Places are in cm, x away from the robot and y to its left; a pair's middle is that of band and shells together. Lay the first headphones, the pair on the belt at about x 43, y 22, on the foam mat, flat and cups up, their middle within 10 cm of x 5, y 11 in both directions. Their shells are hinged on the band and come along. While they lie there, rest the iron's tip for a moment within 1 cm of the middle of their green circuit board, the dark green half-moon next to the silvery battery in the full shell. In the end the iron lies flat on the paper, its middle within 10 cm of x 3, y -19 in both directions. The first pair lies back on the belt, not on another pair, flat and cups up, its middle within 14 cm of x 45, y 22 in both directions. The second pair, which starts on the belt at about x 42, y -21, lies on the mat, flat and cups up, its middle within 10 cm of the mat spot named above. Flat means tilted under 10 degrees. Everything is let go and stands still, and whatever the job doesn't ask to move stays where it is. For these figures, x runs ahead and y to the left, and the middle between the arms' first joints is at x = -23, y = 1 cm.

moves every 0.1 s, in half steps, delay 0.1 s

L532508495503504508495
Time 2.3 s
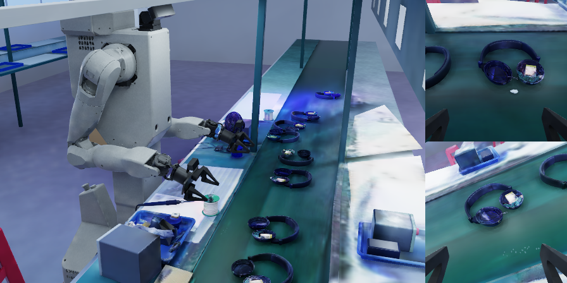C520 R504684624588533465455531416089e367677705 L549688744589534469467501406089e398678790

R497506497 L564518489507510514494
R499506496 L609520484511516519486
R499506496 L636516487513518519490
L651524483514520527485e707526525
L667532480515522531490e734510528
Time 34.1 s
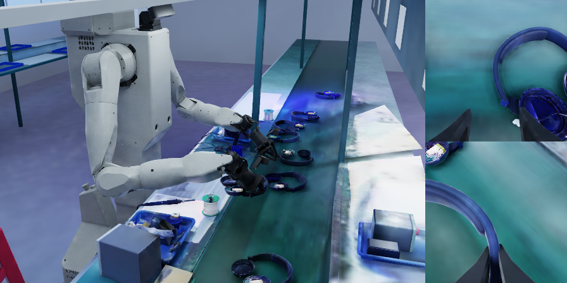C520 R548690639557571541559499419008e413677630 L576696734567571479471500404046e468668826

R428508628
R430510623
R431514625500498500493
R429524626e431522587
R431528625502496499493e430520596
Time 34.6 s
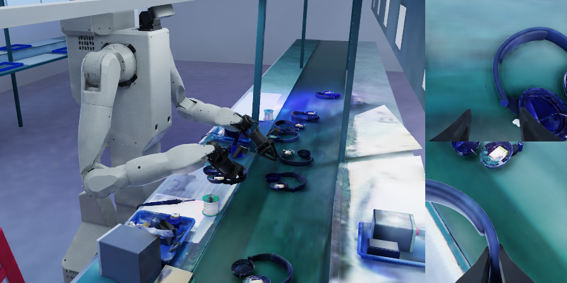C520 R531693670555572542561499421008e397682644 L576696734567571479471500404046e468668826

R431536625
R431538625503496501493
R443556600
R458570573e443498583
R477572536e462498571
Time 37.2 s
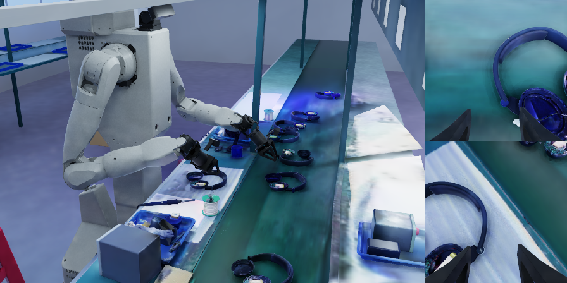C520 R506693688554572544563500423045e372683667 L576696734567571479471500404046e468668826

R501498504
hold
hold
hold
hold
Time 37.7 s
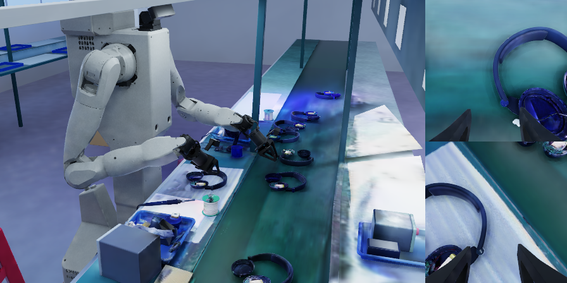C520 R506693689554572544563500422045e372683670 L576696734567571479471500404046e468668826

hold
hold
hold
hold
hold
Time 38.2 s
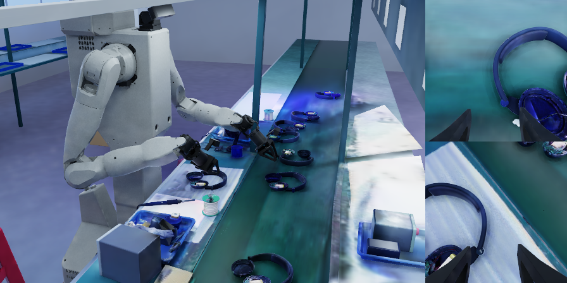C520 R506693689554572544563500422045e372683670 L576696734567571479471500404046e468668826

hold
hold
hold
hold
hold
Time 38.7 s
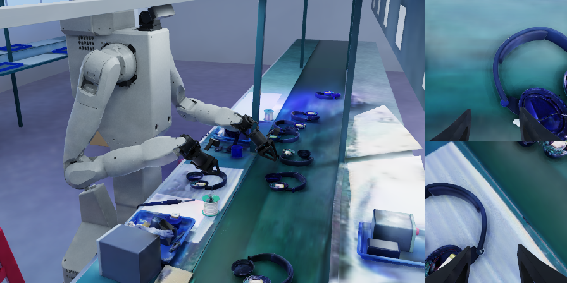C520 R506693689554571544563500422045e372683670 L576696734567571479471500404046e468668826

done
